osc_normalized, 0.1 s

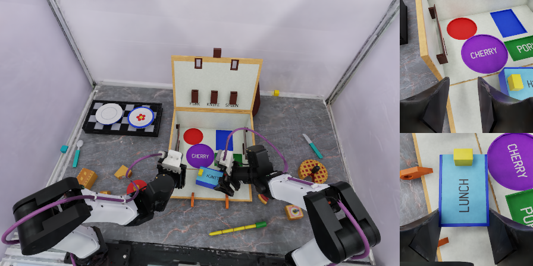R 273 -62 55, 17 84 -52, 98 -20 -1, 62. L 295 83 100, 94 -21 -25, -22 -98 0, 40. Camera -83 -12 884, 55 3 -83, 8 -100 2

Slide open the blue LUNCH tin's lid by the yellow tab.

[0.000, 0.001, -0.017, 0.002, -0.003, 0.005, 0.52, 0.000, 0.000, 0.000, 0.000, 0.000, 0.000, 0.12]
